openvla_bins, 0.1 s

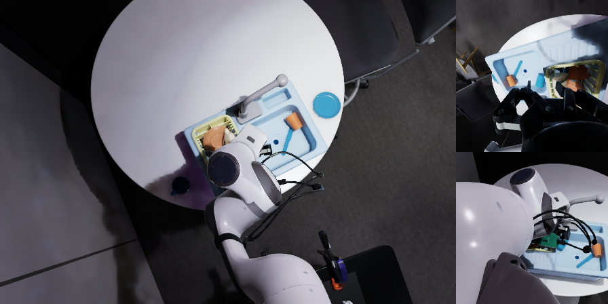R 71 -3 1001, 23 -11 97, -95 19 25, 67. Camera 1145, 0 -17 -99

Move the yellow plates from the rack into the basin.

117 129 130 128 133 121 193
